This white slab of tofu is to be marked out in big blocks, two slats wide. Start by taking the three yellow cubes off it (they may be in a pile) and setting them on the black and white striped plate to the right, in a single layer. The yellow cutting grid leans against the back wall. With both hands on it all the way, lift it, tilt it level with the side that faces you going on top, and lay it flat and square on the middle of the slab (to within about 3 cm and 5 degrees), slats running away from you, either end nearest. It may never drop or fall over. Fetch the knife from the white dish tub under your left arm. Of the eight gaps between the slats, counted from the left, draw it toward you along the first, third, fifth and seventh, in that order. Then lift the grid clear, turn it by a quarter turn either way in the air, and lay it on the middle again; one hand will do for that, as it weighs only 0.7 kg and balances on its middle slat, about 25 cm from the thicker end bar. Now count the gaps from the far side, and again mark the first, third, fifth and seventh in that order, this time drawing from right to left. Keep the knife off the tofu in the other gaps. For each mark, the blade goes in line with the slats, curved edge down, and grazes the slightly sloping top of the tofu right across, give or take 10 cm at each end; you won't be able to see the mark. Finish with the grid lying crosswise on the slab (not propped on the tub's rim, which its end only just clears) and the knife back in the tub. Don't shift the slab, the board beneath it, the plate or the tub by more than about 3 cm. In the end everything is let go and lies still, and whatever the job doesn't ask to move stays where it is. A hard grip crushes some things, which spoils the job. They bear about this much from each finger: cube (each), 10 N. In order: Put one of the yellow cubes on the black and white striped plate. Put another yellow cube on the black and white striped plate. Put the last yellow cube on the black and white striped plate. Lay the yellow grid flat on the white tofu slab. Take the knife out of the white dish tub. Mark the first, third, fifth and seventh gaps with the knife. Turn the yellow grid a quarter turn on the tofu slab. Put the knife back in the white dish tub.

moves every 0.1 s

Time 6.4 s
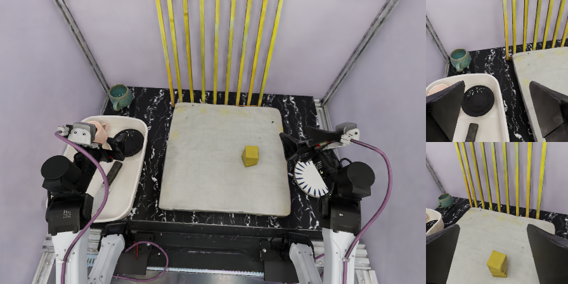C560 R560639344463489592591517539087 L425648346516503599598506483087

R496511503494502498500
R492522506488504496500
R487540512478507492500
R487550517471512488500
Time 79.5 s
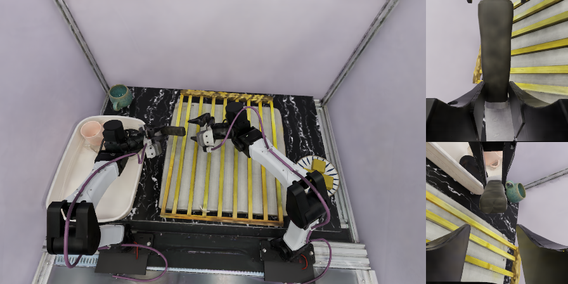C560 R479681368403524505485424563060 L458691373587519545515576437032

R500502499 L499498500
L499498500
L499497501
L499497501
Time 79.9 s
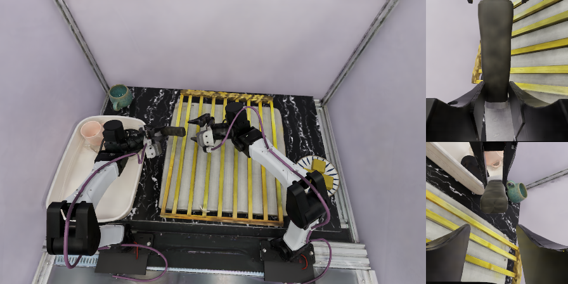C560 R479682368403524505484424564060 L458691372587519545515576437032

L499497501
L499497502
L499498501
L499498501
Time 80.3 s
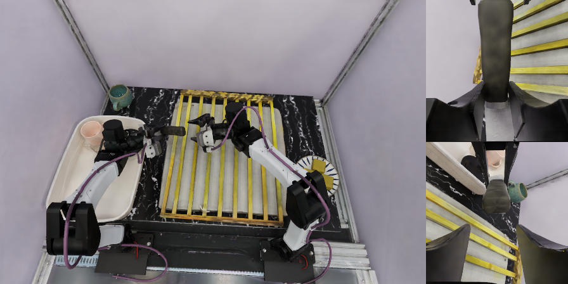C560 R479682368403524505484425564060 L458690373587519545515576437032

L499500501
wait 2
R490501500
R480503501
R470505502501501500500
R466506504501503500500
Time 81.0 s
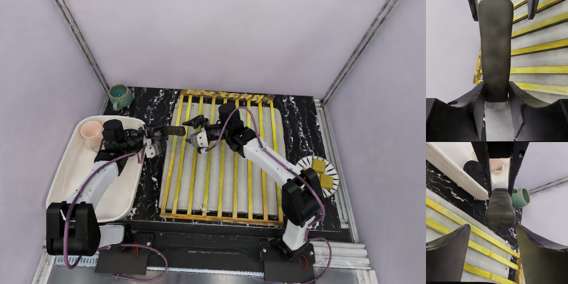C560 R473684366403525501481425563060 L458690373587519545515576437032

R466504507501505500500
R468501510502507501500
R475498511502507501500
R482497511502507502500
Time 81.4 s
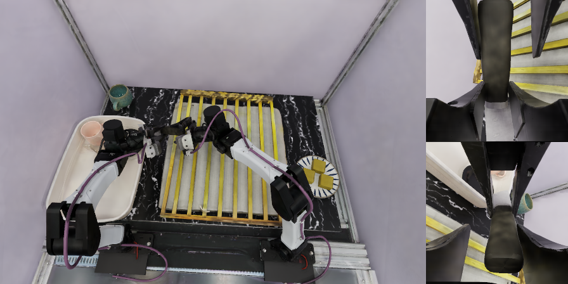C560 R462687366404526502481425563060 L458690373587519545516576437032

R491495511501506502500
R497493511502505502500
R500492510501505502500
R501492508502504502500
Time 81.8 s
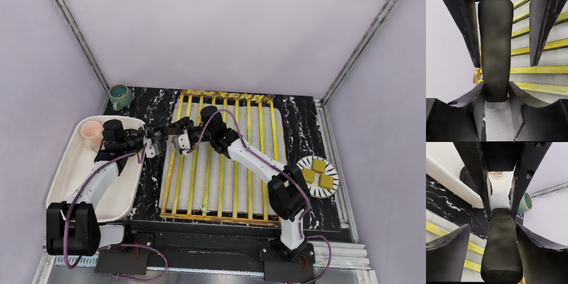C560 R461687367404526503482425563060 L458690373587519545516576437032

R501494508501504502460
R501494507501504502460
R501494507501503502460
R502499503499502500468
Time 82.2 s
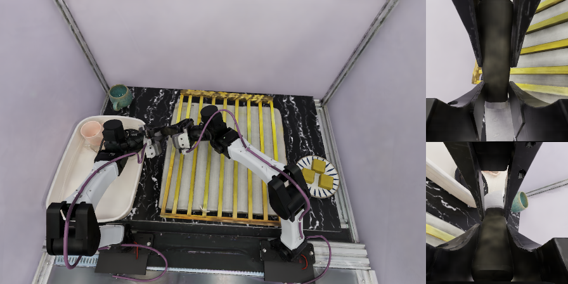C560 R461686368403525506484423562033 L458690372588519544515576436032

R501499502499502500468
R500499501499501500468
hold
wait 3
L500499501501500500527
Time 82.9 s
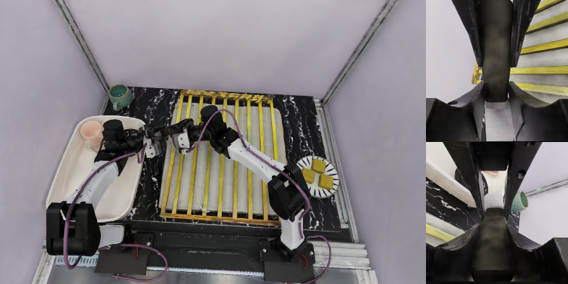C560 R461686368403525506484424562033 L458690372588519544515576437032

L500499501501500500527
L491498496501500500525
L483500488
R499498499503498501490 L466500482492498499500
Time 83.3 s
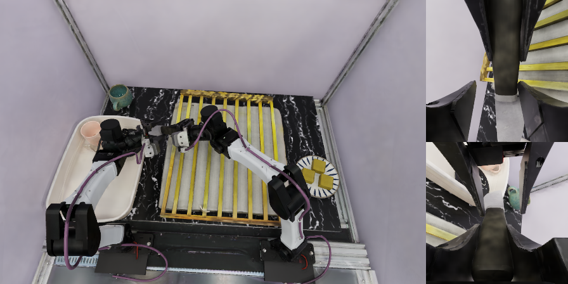C560 R461686369404525508486426565033 L454688374586518548516579441057

R499498499504498500490 L454498476486496497500
R499499499503498500490 L455498484477490494488
R499499499503498500490 L464503491469487490488
R500499499 L474512496462483486488
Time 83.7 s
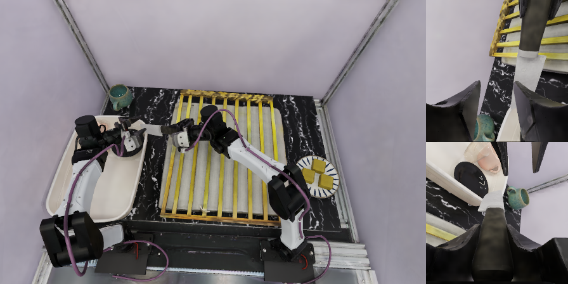C560 R461686369404526508485425564033 L438680375579521558525575439046

L474518500457479484500
R499497502503504499490 L469524503455474482500
R497494506504509497490 L465525504454471481500
R497490514507518495490 L465525501455470480500
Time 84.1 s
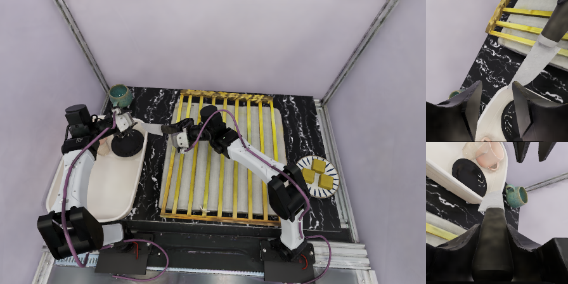C560 R461686370404526509485424563033 L430678379568529567544557430043

R496485519510526492490 L466523499457469480500
R498483524513533491490 L465522497459467479500
R503483528515537489490 L466522495460466479500
R509486530516540489490 L467522494462466478500
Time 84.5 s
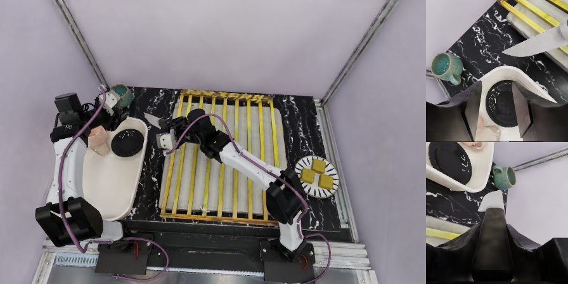C560 R457682373412532535492418556033 L417676385549543576573528437043

R515489531516542488490 L468521493464466478500
R519495531516544488490 L473522490468469480500
R522499528515544488490 L478522488471472482500
R525501525515543489490 L487522487476479485500
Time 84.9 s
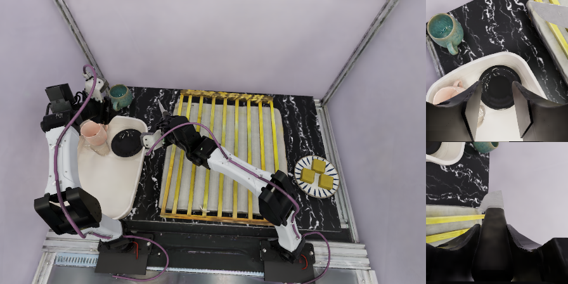C560 R457681378433535566498411545033 L407676387533554578590507457043

R527501522516542490490 L492521487480484487500
R526506523513534493490 L498520487484490489500
R524511524511527496490 L501519487487493491500
R520512524509519499490 L503517489489496492500
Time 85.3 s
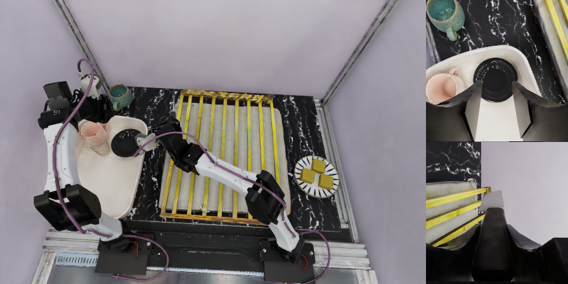C560 R460688382456535582497407538033 L404677386528559576594500466043

R515510523508514502490 L504516490490498493500
R513506520507510504490 L505515490491499493500
R513505518505508504490 L505515491492499494500
R513502515504508503490 L505514491493499494500
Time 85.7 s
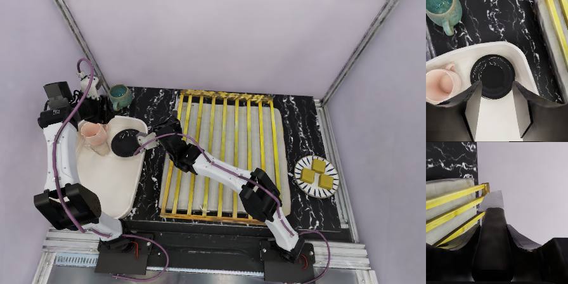C560 R460691386459532586499406534033 L404679385528561574595496468043

R513502511503507502490 L504510493494500496500
R512503508503507501490 L503508495496500497500
R511502507503506502490 L503506497498501498500
R512500507503506502490 L502502500
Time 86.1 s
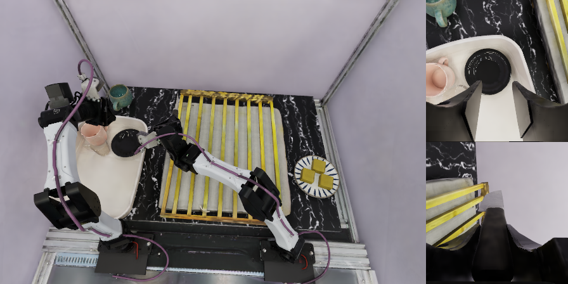C560 R460691387459531586500406533033 L405681383529564571595492469043

R512501506503506502490 L502500500
R511503506502506501490
R509501504501505500490
R505498503501503501490
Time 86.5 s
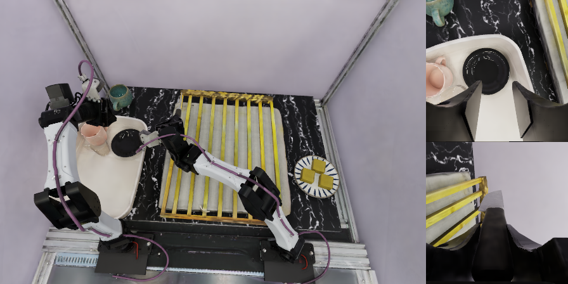C560 R463692388464529589501405531033 L405682383530564571594491469043

R502498501 L500497501
L500497502
L499496502
R499501499 L499496502
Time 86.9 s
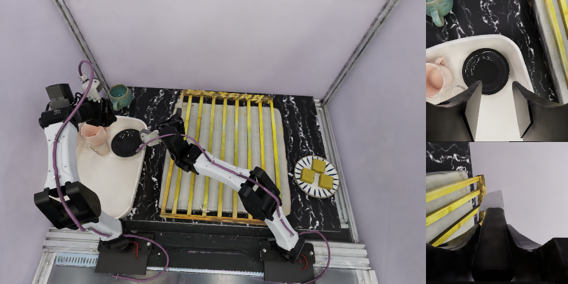C560 R464691388464528589503405530033 L405682383530564571594491468043

R499502499 L500497501
R499501499 L500497501
R499502499 L500497500
R499502499 L500498500
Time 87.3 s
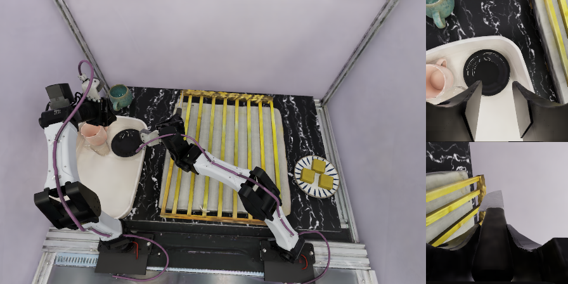C560 R464691388464528589503405530033 L405682384530563571594491468043

L500498499
hold
R499501499
hold
R499502499
R500501499
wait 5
R500506500
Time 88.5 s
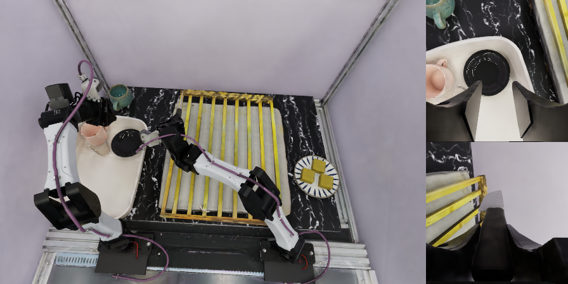C560 R464692388464528589502405531033 L405681383530563572594491468043

R500513500
R501519500
R500520501
R498518502502501503490
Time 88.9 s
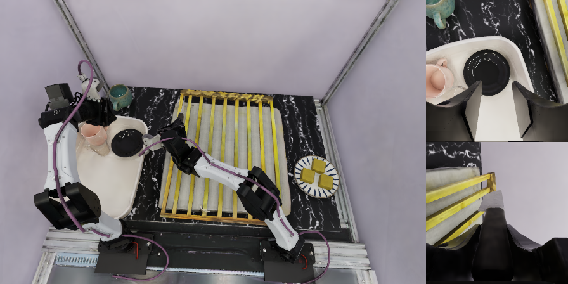C560 R465699387465532588499406534033 L405681383530563572594491468043

R497517504503501504490
R497515504503501504490
R498514504502501503490
R498507503502501503490
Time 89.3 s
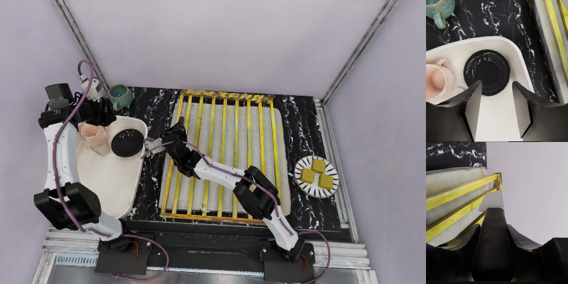C560 R465704387465532588499406534033 L405681383530563572594491468043

R498500504503501503490
R498498503503501503490
R498498503502501503490
R498499503502501502490
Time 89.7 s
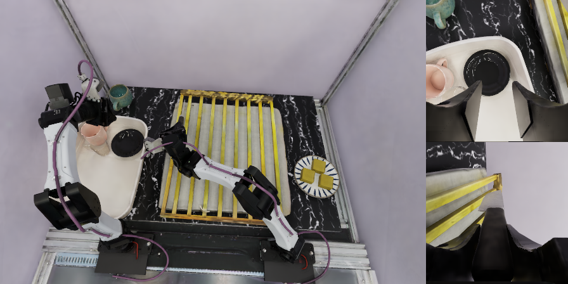C560 R465704387465531588500406533033 L405681383530563572594492468043

R498500503502501502490
R499500503
R499500502
R500498502
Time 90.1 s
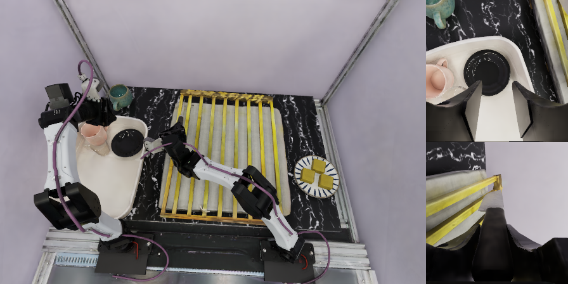C560 R464705388464530589501405532033 L405681383530563572594492468043

R501497501
R501497501
R501498501
R502498501
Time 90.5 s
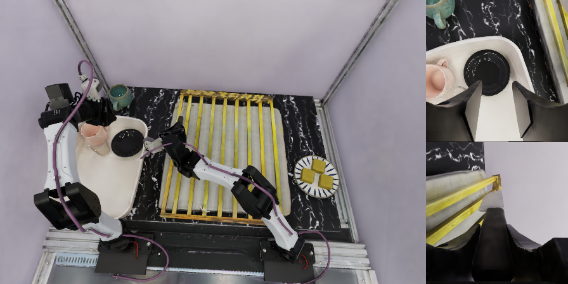C560 R464704388464529589502405532033 L405681383530563572594492468043

R501498501
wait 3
R497501500
R495504500
R494510500
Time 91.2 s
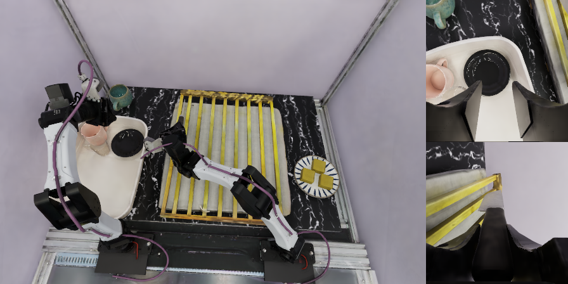C560 R464706388465529589502405532033 L405681383530563572594492468043

R493513500500499500490
R493513500
R494512499
R495510499501498502490
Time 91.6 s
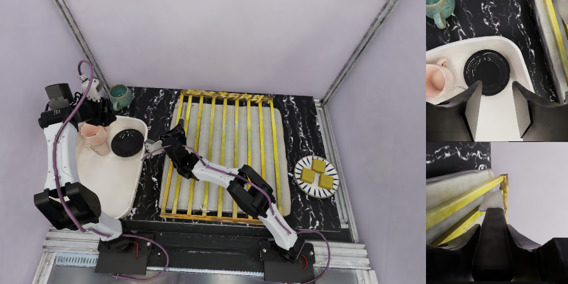C560 R464710389466530589501405532033 L405681383530563572594492468043

R496511498
R497511497
R498511497
R498511497
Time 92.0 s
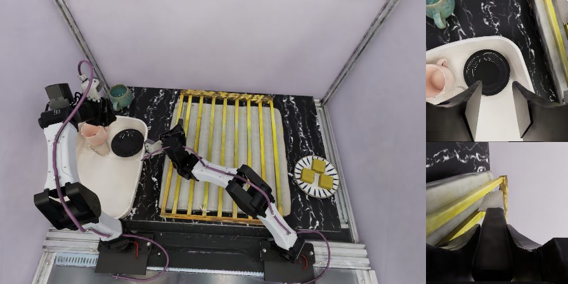C560 R463711389465528589503405531033 L405681383530563572594492468043

R498509496
R498509496
R499509497
R498508497
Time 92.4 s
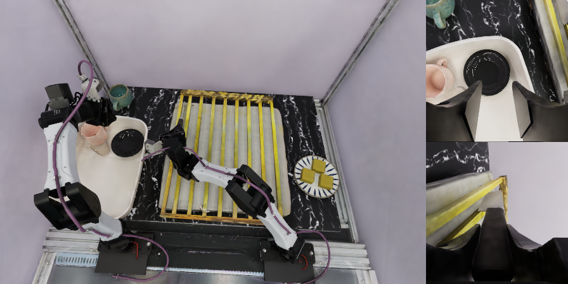C560 R463711389465527590504405530033 L405681383530563572594492468043

R498508497
R498507497
R498507497
R498507497
R499507498
R500506498
R501506499
R501506499
R501506499
R500506499
R500506498
R500505499
R501505499
R501505499
R501505499
R501505499
R501505499
R500505499
R501505491
R502505484
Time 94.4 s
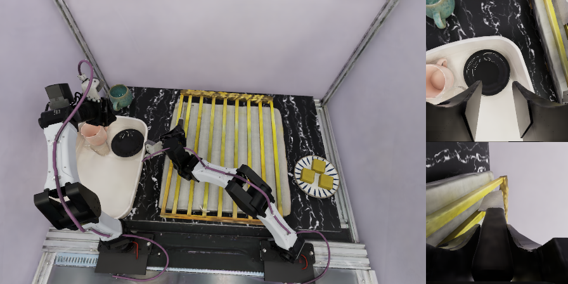C560 R463712389464527590503405530033 L405681383530563572594492468043

R503504477
R502501470
R501501465
R500501464497500500490
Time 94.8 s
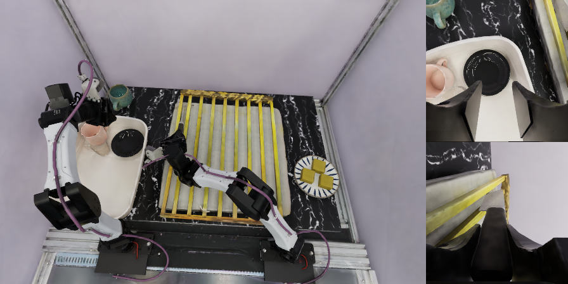C560 R464712383464526589503404529033 L405681383530563572594492468043

R500502464
R501502465497501500490
R501502465497501500490
R500502465497501500490
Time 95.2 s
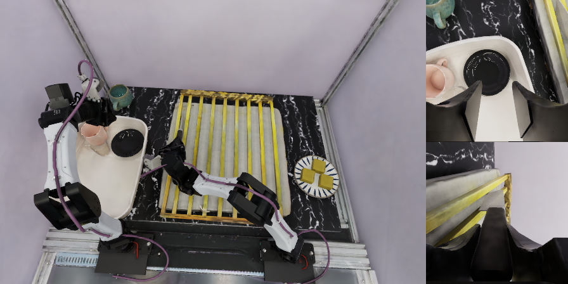C560 R463712373464527589501405530033 L405681383530563572594492468043

R501502465497501501490
R501502465497501501490
R501501465497501501490
R501501465497500502490
